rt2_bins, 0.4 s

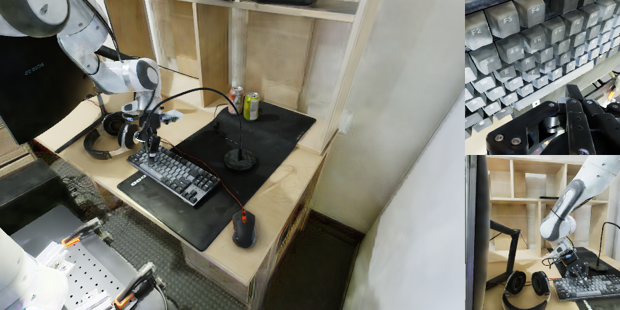R 446 127 61, -51 -42 -75, -12 -83 55, 0. Camera 94 -466 628, 62 44 -65, 58 -82 0

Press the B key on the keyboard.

0 128 128 118 127 129 127 254
